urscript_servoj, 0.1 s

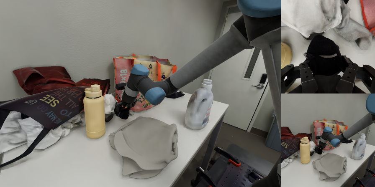R joints -174 -65 109 -159 -89 -2, 638 201 84, 42 5 -91, 13 -99 0, 57. Camera 116 493 400, 74 -59 -31, -60 -80 7
servoj([-3.0424, -1.1406, 1.9059, -2.7712, -1.5593, -0.0278])
rq_move(84)

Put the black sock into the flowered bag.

servoj([-3.0529, -1.2216, 1.8820, -2.6675, -1.5553, -0.0378])
rq_move(201)
